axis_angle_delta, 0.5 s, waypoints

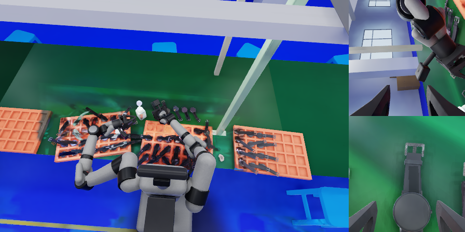R 558 131 46, 59 46 -66, 62 -79 -1, 60. L 379 236 236, 48 -87 -13, -7 11 -99, 37. Camera -126 -37 1303, 46 2 -89, 9 -100 2

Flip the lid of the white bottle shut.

right position: 1.3 5.3 8.4; rotation: 0.37 -0.28 0.89 35.0; gripper: 6.0
left rotation: -0.61 -0.19 0.77 0.1; gripper: 3.8
